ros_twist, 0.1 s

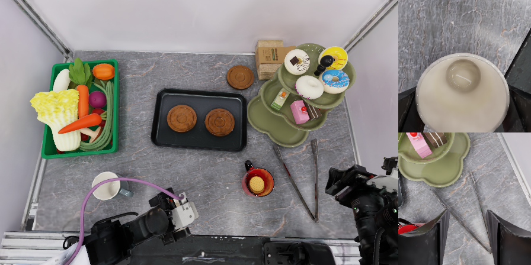R 221 -359 234, 82 -29 -49, -33 -94 0, 51. L 118 69 65, 30 -60 -74, -89 -45 0, 80. Camera 150 2 766, 31 0 -95, 2 -100 0

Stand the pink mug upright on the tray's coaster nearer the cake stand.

right_twist: {linear: {x: 0.000, y: 0.000, z: 0.000}, angular: {x: 0.00, y: 0.00, z: 0.00}}
right_gripper: {position: 0.050}
left_twist: {linear: {x: 0.000, y: 0.002, z: 0.029}, angular: {x: 0.04, y: 0.00, z: 0.00}}
left_gripper: {position: 0.066}
